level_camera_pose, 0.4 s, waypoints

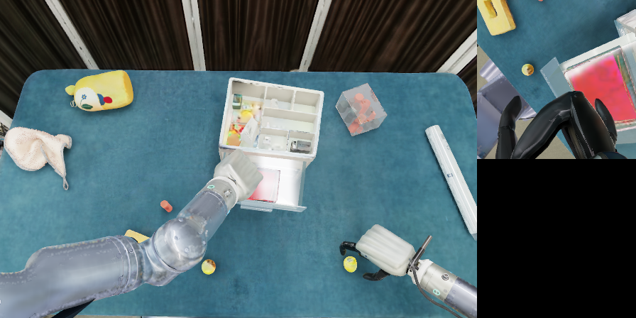R 281 809 43, -50 74 -45, -66 0 75, 57, tips -30 90 120, -43 137 134, -38 81 81, -50 80 67, -57 81 48. L -13 675 172, -6 95 -32, 59 29 75, 95, tips 21 73 137, 31 154 143, 32 78 86, 43 79 71, 57 78 60. Camera 863, 0 93 36, 100 0 0
R570702261450574455434500575057t500500500i500500500m500500500r500500500l500500500 L497669293494595468559529575095t500500500i500500500m500500500r500500500l500500500

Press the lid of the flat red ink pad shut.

R570702261450574455433500574054 L497673292491591460557538573095
